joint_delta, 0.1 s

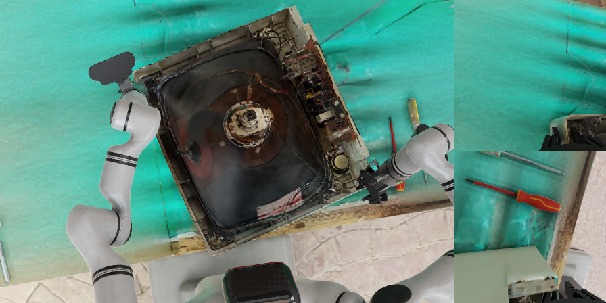R joints 21 66 -110 -89 -94 -97 275, 196 -336 117, -26 15 -96, -94 -27 21, 22. L joints -64 -108 92 40 150 69 -217, 540 162 92, 39 -3 -92, 22 -97 12, 22. Camera 253 97 1449, 7 -9 -99, -15 -99 8

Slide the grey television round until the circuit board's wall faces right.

R492490489496510480502495 L492492488503485481509495
